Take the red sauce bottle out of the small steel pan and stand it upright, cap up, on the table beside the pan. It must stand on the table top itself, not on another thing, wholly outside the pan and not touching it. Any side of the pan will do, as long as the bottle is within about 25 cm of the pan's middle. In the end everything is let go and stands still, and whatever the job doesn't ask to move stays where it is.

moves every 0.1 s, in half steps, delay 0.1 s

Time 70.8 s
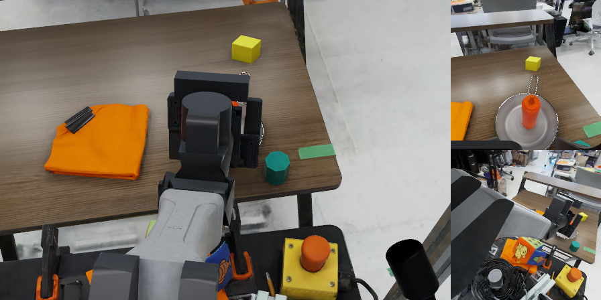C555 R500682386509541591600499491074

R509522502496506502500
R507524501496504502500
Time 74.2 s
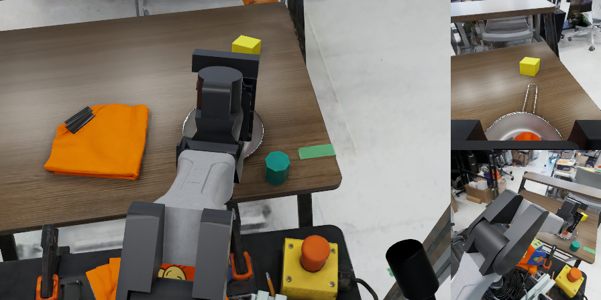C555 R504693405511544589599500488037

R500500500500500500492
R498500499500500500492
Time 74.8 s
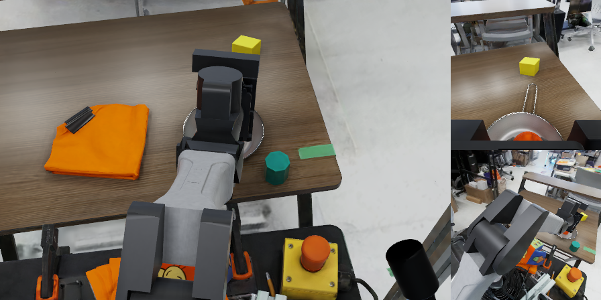C555 R504693405511544589599500487031

R498502499500498500495
R498492499500500500506
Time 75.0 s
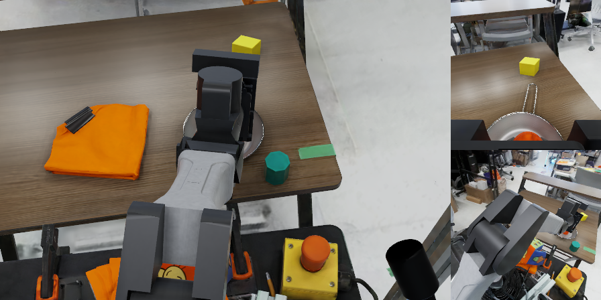C555 R504693405511544589599500487030

R498484499
R500458500
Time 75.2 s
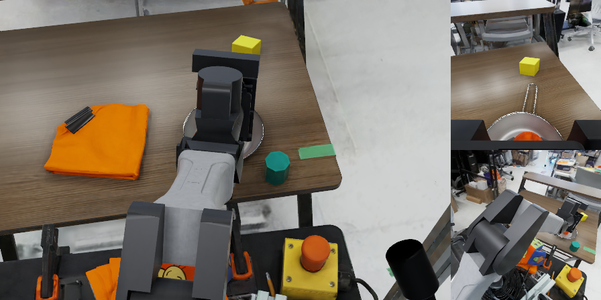C555 R504693405511544589599500487030

R501434498
R506414502
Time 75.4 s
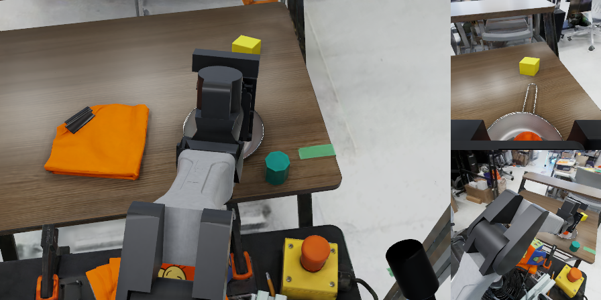C555 R504693405511545589599500487030

R510394503
R517390508508498499500
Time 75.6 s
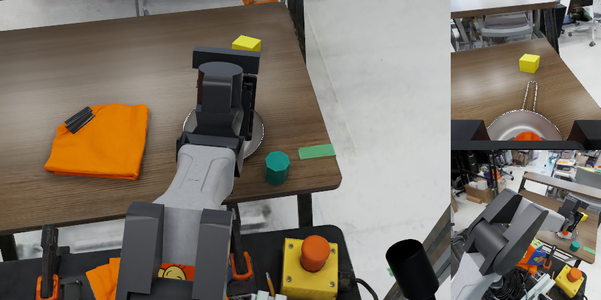C555 R504692405511548587599500487030

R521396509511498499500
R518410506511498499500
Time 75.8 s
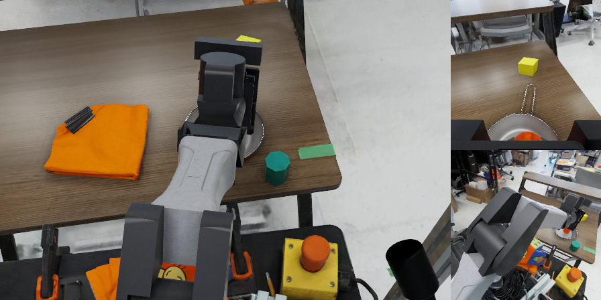C555 R506689405512548587599500487031

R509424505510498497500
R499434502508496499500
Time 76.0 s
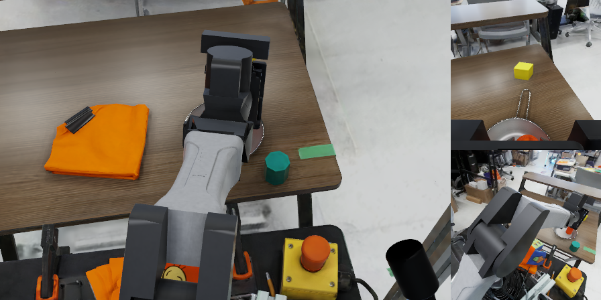C555 R508687406513548587599500485031

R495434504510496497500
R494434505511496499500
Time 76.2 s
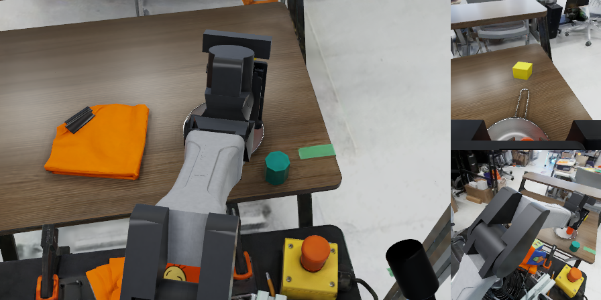C555 R508687405513548587599500485030

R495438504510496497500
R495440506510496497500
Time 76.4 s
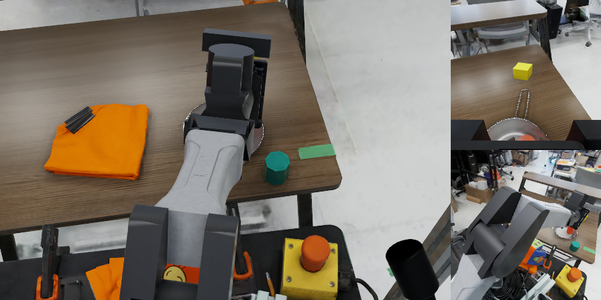C555 R508686405513548587599500485030

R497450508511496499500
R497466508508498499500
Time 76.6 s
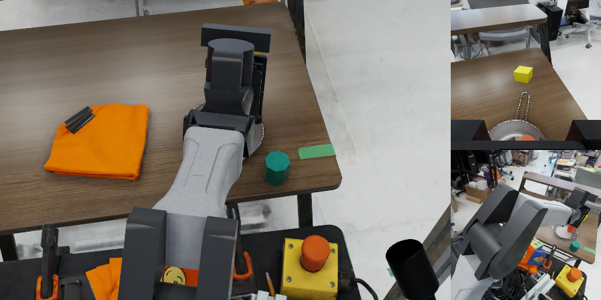C555 R508682405512547588599500486030

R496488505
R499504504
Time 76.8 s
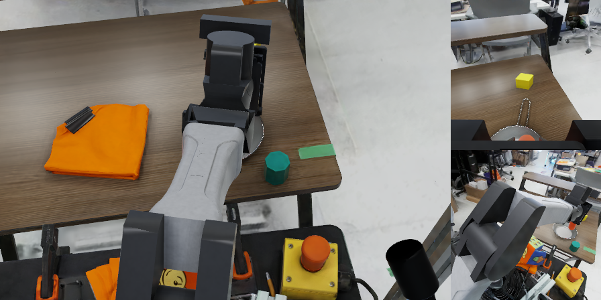C555 R508678406512545589599500487030

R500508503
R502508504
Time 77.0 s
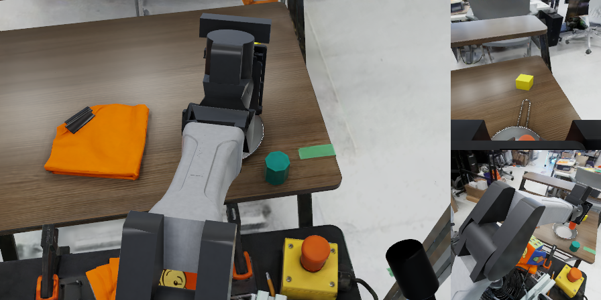C555 R508678406512544589599500487030

R500508503
R500508503
R500508503
R502508501
R502510501
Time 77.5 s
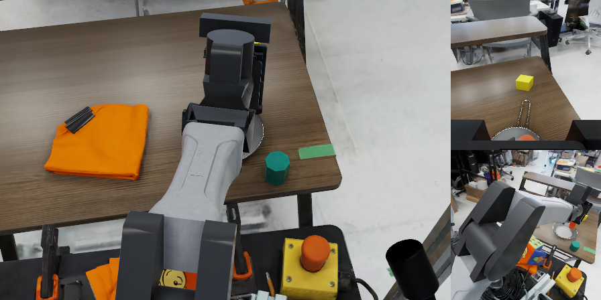C555 R508677406512544589599500487030

R502510501
R500512500
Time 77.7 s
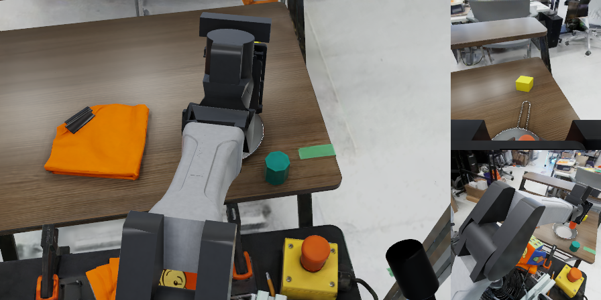C555 R508677406512543589599500487030

R500512500
R500512500
R501512498
R501512498
R500510500
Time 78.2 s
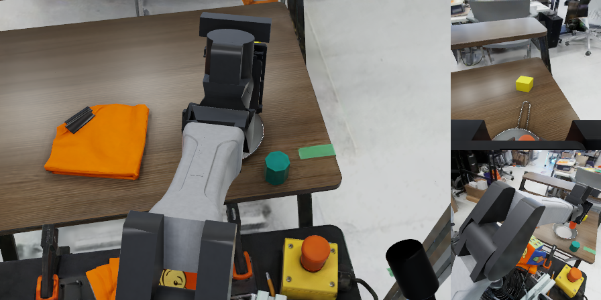C555 R508677406512543589599500487030

R500508500
R500506500
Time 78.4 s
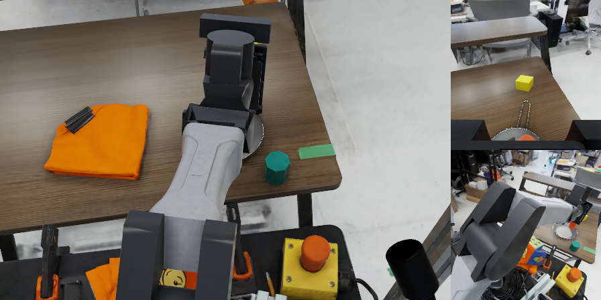C555 R508678406512544589599500487030

hold
hold
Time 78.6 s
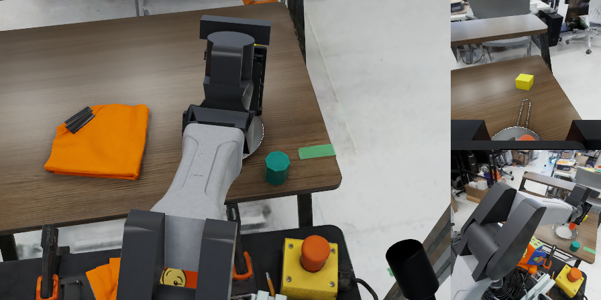C555 R508679406512544589599500487030

hold
R501488498500502500500
R503480500500504500500
R520462498499506502500
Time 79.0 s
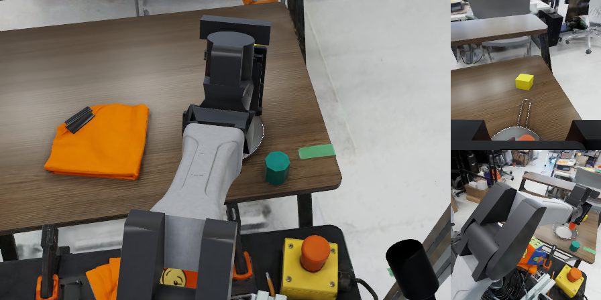C555 R508679406512544589599500487030

R536446495496510502500
R560452491490514503500
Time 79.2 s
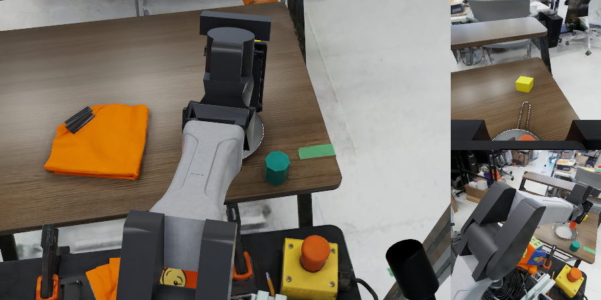C555 R508676407512543589599500487030

R583466484485518503500
R597510476478520506500
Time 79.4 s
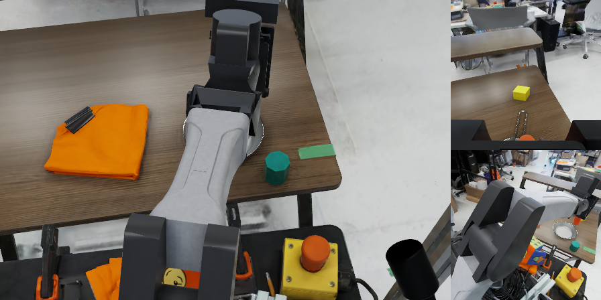C555 R512668408514541590599500485030

R599552468469522507500
R576590468463518509500
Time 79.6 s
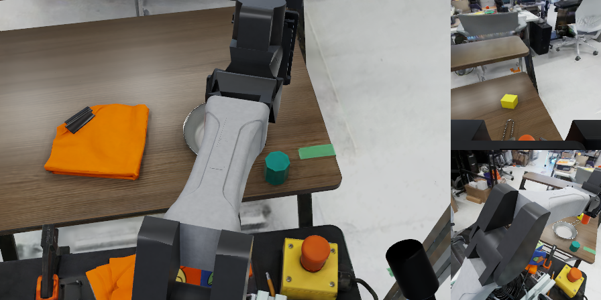C555 R520664409519541589598500480030

R552600472463514509500
R528588476467508510500
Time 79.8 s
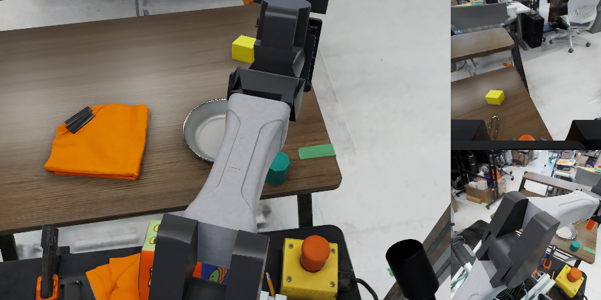C555 R528669408522547585597500475030

R516570479474506508500
R508550483479504507500
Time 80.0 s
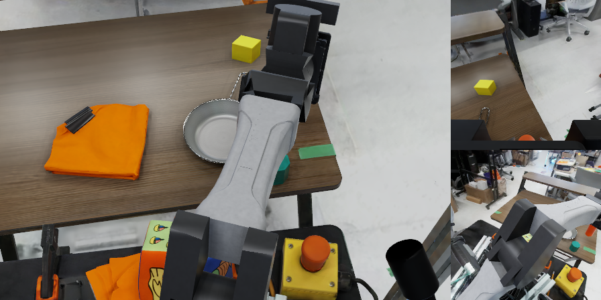C555 R530676407523554581596499473030

R504538488485504506500
R503532490488504506500
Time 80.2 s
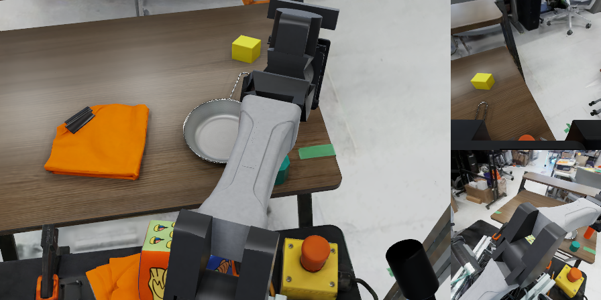C555 R530680407522557579596500473030

R503530490489504504500
R504530488489504504500
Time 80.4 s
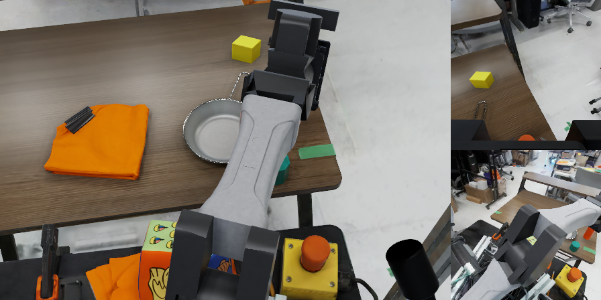C555 R530681407522558579596500473030

R504530488489504504500
R504524488490504503500
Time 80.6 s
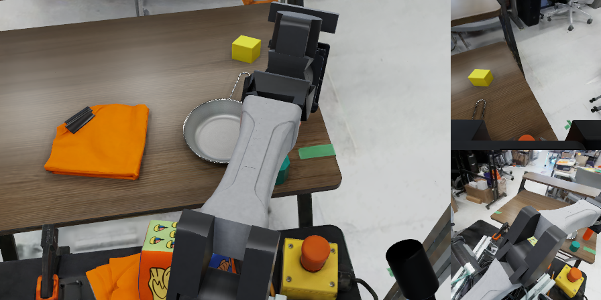C555 R530683407522559578596500473030

R504524488492504504500
R503522490492502504500
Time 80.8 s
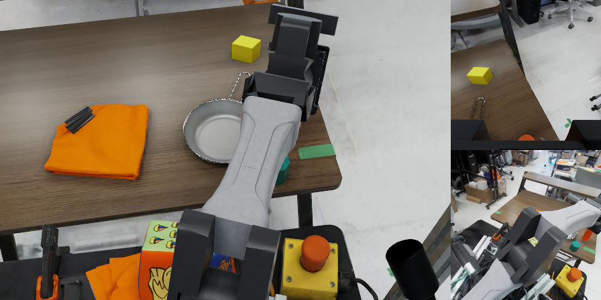C555 R530684407522560577596500473030

R505518491493502502500
R505516491493502502500
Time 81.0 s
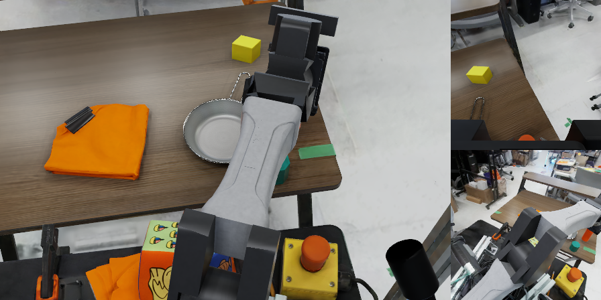C555 R530685407522560577596500473030

R504514488493504502500
R504510488493502502500
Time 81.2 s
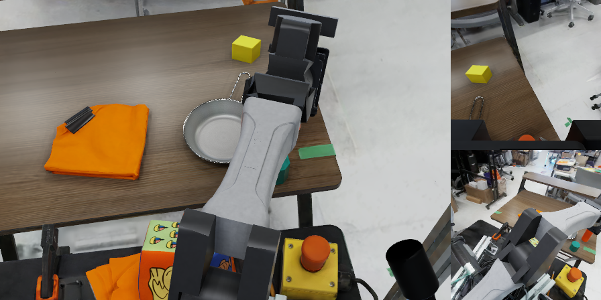C555 R530685407521560577596500473030

R504510488493502502500
R504508488495502504500
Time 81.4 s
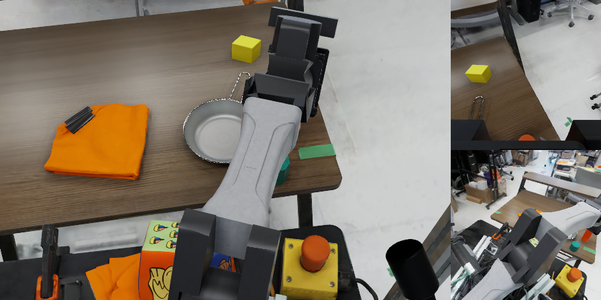C555 R530685407521561577596500473030

R505508491
R503508492
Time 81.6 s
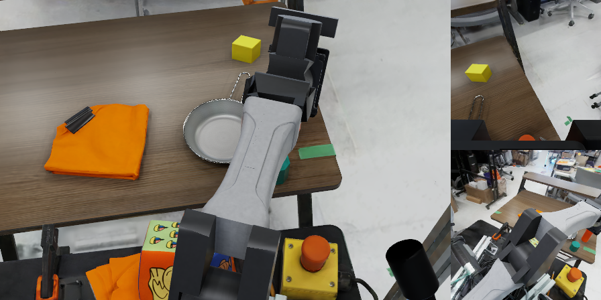C555 R530685407521561576596500473030

R502506494
hold
